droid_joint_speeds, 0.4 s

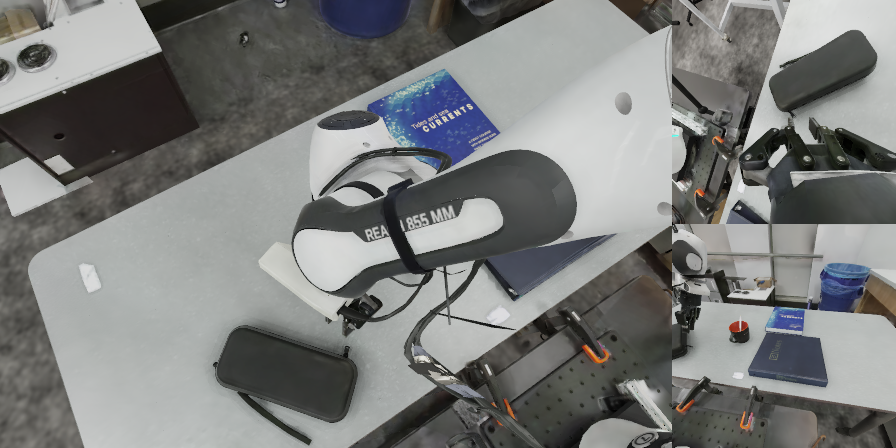R joints -12 25 34 -127 13 130 85, 405 253 103, -41 27 -87, 90 31 -32, 28. Camera 314 316 768, 33 -20 -92, -52 -85 0

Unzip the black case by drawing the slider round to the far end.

[-0.34, 0.10, 0.23, -0.21, 0.15, 0.33, -1.06, 0.65]
